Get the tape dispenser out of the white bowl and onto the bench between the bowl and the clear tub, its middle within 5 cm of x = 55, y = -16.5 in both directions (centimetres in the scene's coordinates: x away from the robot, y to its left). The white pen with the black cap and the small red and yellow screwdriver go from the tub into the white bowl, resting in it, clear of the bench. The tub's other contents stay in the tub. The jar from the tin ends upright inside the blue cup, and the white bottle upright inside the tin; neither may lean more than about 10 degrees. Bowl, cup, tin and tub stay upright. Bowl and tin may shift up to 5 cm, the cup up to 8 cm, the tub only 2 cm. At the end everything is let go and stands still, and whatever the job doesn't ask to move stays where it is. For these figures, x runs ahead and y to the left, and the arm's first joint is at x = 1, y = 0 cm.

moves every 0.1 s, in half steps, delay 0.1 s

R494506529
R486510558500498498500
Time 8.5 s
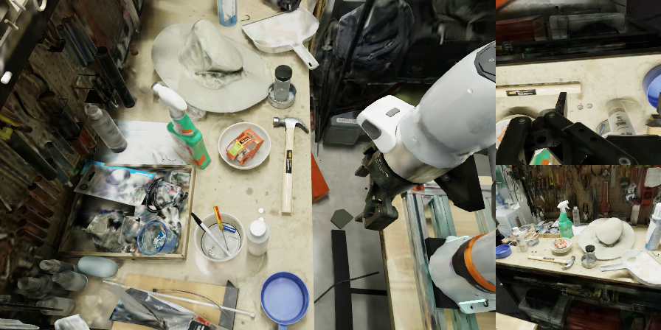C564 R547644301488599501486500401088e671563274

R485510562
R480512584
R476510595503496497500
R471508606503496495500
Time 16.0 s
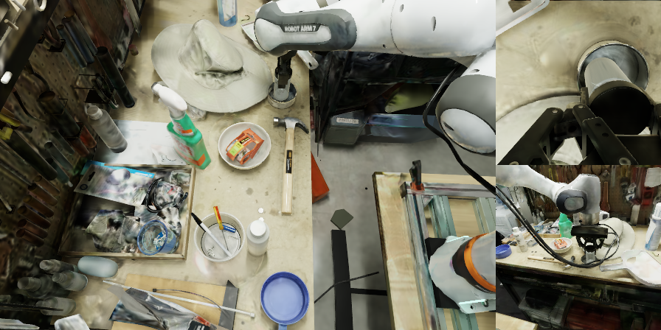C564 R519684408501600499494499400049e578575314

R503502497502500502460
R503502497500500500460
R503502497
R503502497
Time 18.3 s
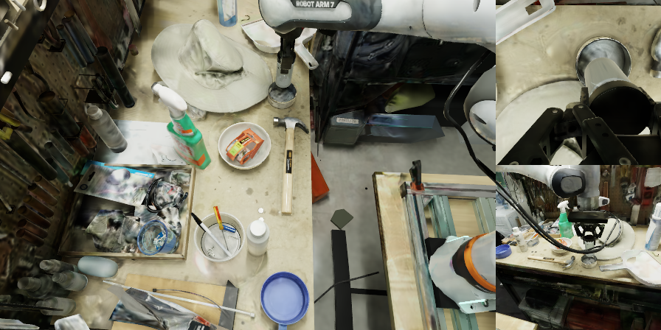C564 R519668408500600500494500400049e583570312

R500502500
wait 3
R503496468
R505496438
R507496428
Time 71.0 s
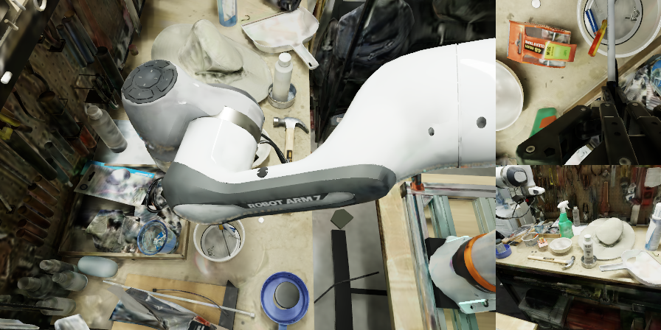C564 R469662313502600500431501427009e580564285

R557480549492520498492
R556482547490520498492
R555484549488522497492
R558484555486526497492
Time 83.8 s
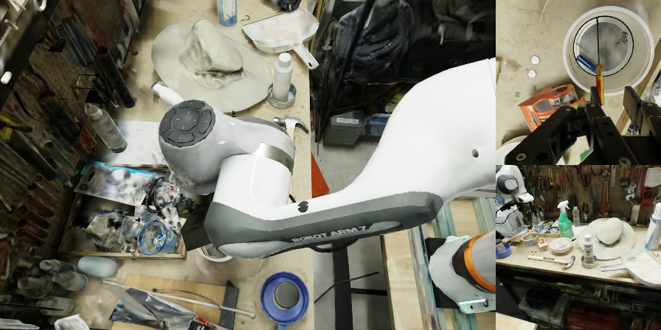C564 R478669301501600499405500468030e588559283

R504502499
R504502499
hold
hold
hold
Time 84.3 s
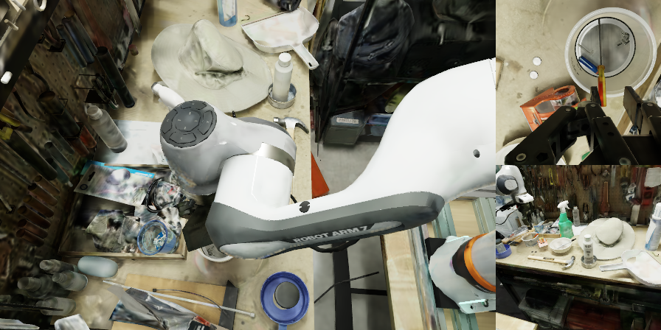C564 R479669301501600499405501468030e588559283

hold
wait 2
R496528501
R496554501502498502500
R495580503
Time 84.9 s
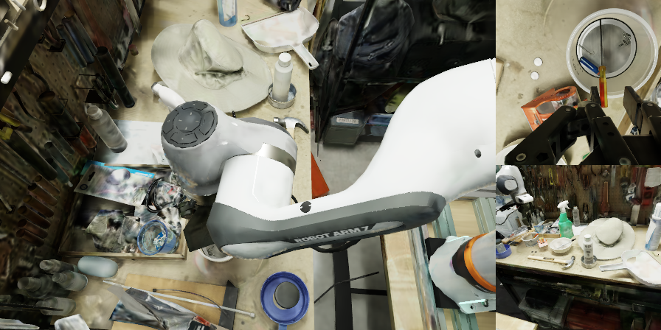C564 R479670301501600499405501468030e588559283

R491598502
R489596504
R487588503
R485568503
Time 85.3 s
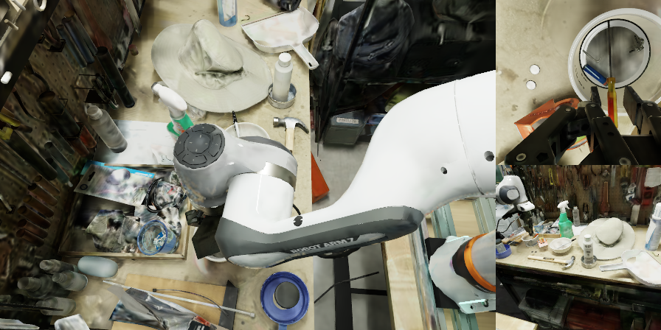C564 R480682301501600501406501467030e585561282

R483554503
R483534503
R484520501
R485512501
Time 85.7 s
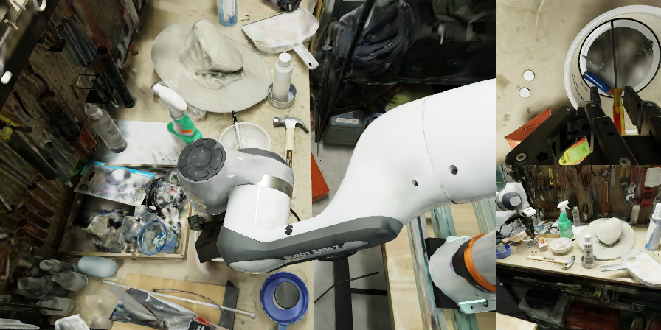C564 R480689301502600502406502467030e581563282

R485510501
R485510501495500503470
R485510501495500503470
R486510499496500501473
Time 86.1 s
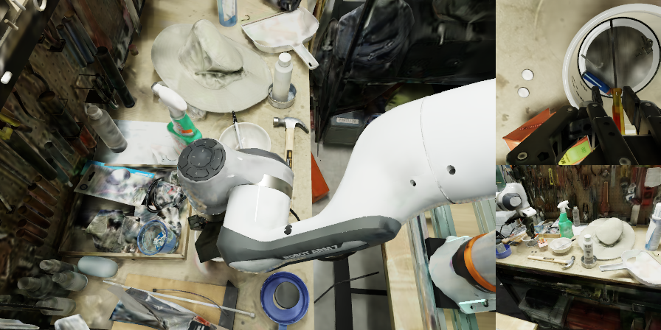C564 R480689301501600501406501467022e581563282

R488508499498500502484
R490506498498500500490
R490506498500500500490
R492506498500500500490
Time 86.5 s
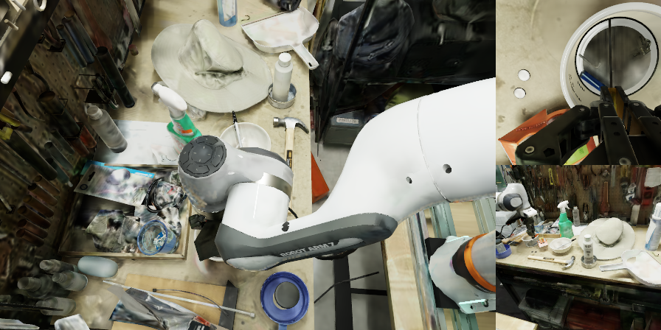C564 R479689301500600500406500467010e580564282

R496506499
R500506502
R502506502
R502506502
R502488502
R499470504
R501440506
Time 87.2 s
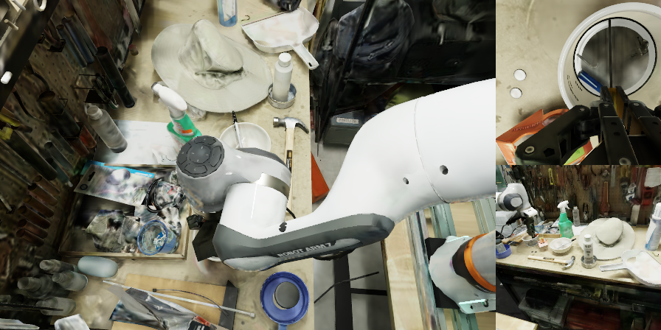C564 R478689301500600500406500467010e580564282

R503412507
R509384508
R514368509
R521394509
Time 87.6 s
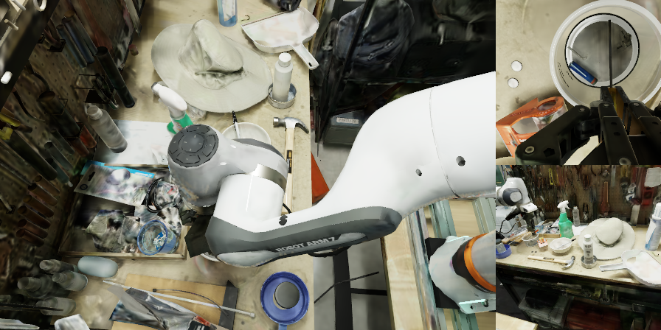C564 R475681301498600499406498467010e582563283

R525428509503500495490
R528462512504500493490
R528482512506500493490
R526488514506500493490
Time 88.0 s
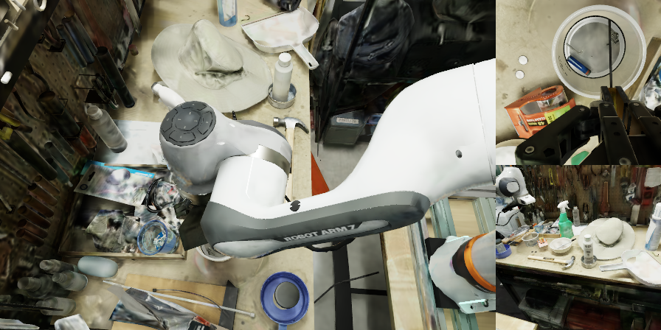C564 R475671301498600497406497467010e586560283

R524486513506500493490
R520486510505500495490
R515486505
R508488500
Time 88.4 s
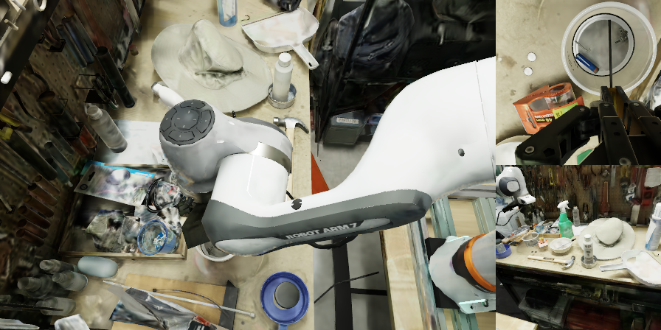C564 R477671302500600499406500466010e586560283

R505492497
R503498495
R503504497
R502506498
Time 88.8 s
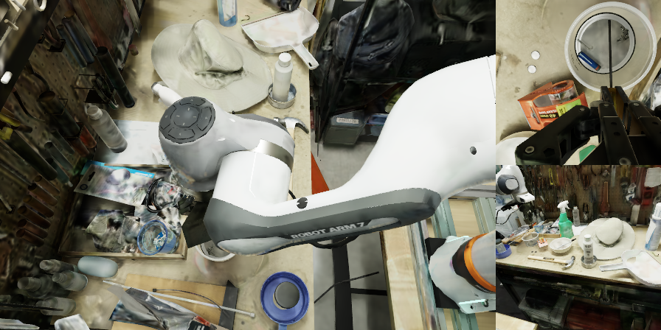C564 R477669302500600500406500466010e588559283

R502506500
hold
hold
hold
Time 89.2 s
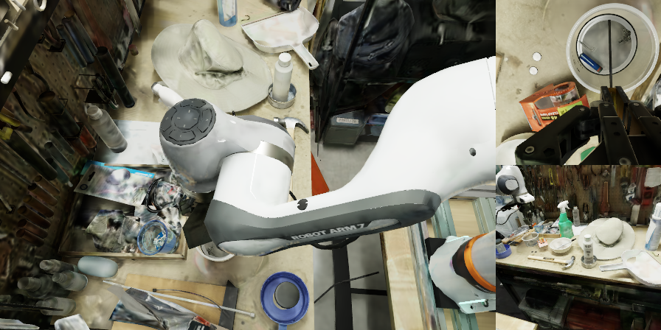C564 R478670302501600500406501467010e588559283

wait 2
R511494527498504502490
R524486552496508501490
R528484559496508501490
R534480571492512500490
R540478572488516499490
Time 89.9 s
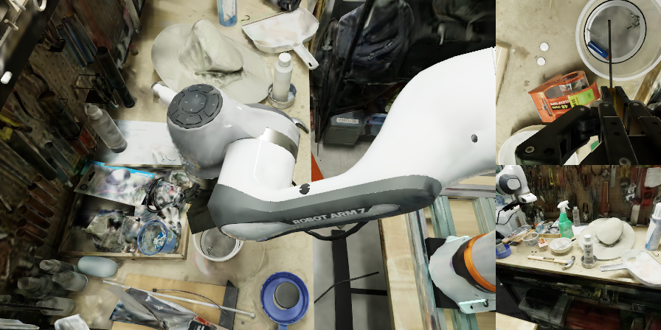C564 R480669309501600500404501471010e589559284

R543478575486518499490
R534484550485514501490
R532486550484514501490
R532488552482516500490
